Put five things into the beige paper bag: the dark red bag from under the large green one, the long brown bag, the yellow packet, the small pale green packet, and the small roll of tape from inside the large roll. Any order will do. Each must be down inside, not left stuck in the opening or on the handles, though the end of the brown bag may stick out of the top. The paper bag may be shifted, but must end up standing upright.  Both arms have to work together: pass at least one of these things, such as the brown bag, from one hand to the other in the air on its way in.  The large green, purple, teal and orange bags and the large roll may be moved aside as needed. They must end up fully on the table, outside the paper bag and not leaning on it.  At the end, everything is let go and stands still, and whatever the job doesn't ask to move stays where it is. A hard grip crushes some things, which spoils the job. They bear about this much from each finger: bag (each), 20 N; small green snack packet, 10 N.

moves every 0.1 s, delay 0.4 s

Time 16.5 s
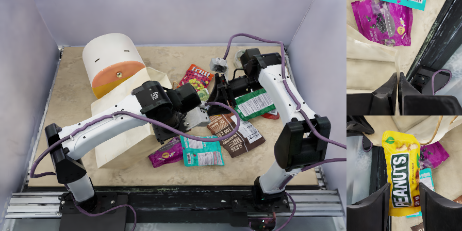C561 R522680355409536482500543590041 L491687333518598512534505406002

R473494509506505499500
R479494510506506499500
R482492510507506499500
R484493508507505499500
R487492507507505499500
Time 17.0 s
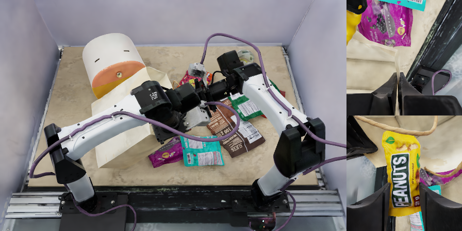C561 R508681352409535477495547588041 L491686333518598512534505406002

R489491507508504500500
R492492507507504500500
R492493507507504500500
R491492506508504500500 L502500501
R489491505509503501500 L503500501
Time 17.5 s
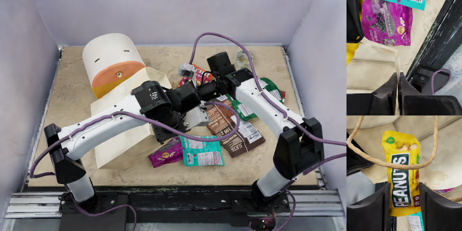C561 R500682352409535478497548588041 L491687333518598512534505406002

R491491506509503501500 L504499501
R493490506510503501500 L506499502
R495489507510502502500 L507499503501502497500
R496489506510502502500 L507499503501502497500
R496490506510502502500 L507499502501502497500
